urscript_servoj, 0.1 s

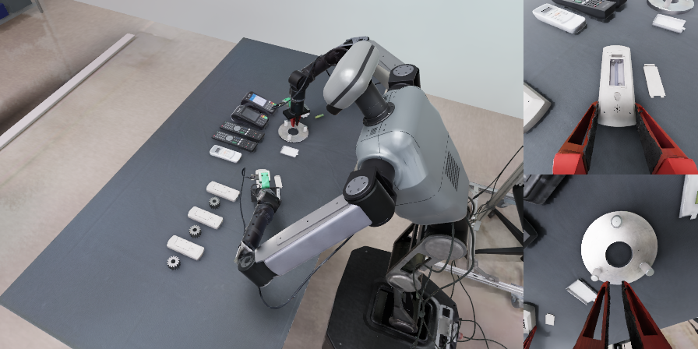R joints 21 122 -64 -18 -78 98, 375 -332 71, 0 1 -100, -60 -80 -1, 14. L joints 0 145 -62 69 43 -36, 371 24 15, 36 -64 -68, -87 -49 -1, 49. Camera 25 835 1167, 26 -59 -76, -91 -40 0
servoj([0.3736, 2.1222, -1.1125, -0.3058, -1.3695, 1.7148]) # right
rq_move(220) # right
servoj([-0.0013, 2.5335, -1.0874, 1.2004, 0.7578, -0.6324]) # left
rq_move(131) # left

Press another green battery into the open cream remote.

servoj([0.3778, 2.0016, -1.2230, -0.2556, -1.3111, 1.4525]) # right
servoj([-0.0013, 2.5336, -1.0912, 1.1921, 0.7605, -0.6303]) # left
rq_move(242) # left
